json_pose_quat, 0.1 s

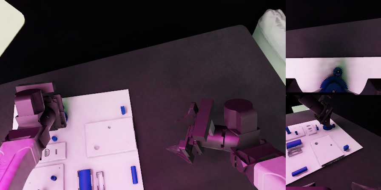R 335 -159 108, 56 72 -42, 79 -61 0, 73. L 531 158 32, 70 -12 -71, -17 -98 0, 42. Camera 158 -2 769, 44 -15 -89, -32 -95 1
{"right": {"position": [0.335, -0.159, 0.108], "rotation": [0.237, -0.754, -0.372, -0.486], "gripper": 0.073}, "left": {"position": [0.531, 0.158, 0.032], "rotation": [0.031, 0.920, -0.081, 0.381], "gripper": 0.042}}

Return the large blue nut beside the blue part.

{"right": {"rotation": [0.237, -0.755, -0.372, -0.486], "gripper": 0.074}, "left": {"gripper": 0.039}}
